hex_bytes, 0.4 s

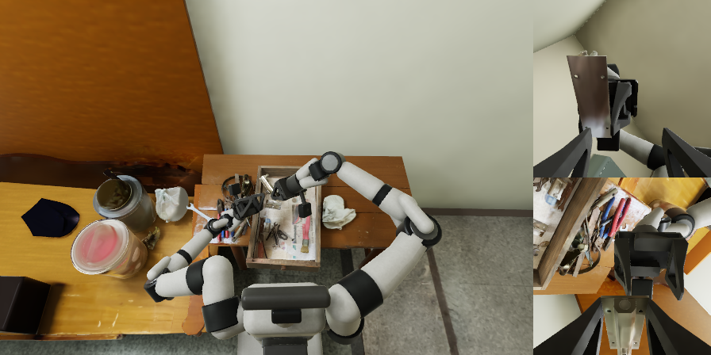R 11 894 483, -58 81 4, -71 -48 -52, 32. L -61 923 490, 54 -84 8, -70 -50 -50, 53. Camera 1278, -2 85 53, 100 3 0

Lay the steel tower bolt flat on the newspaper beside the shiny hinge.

83B471ACEA3C7DD9BFFFF95FAA36EA7F88017FA643
